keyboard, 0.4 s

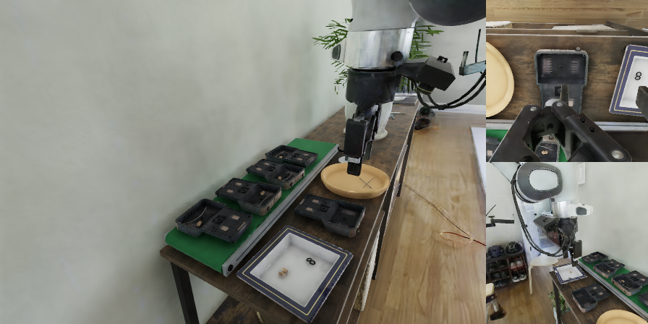R 195 217 432, -2 100 1, -57 0 -82, 71. Camera 390, -3 42 91, 100 7 0

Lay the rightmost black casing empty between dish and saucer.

> f1 x1
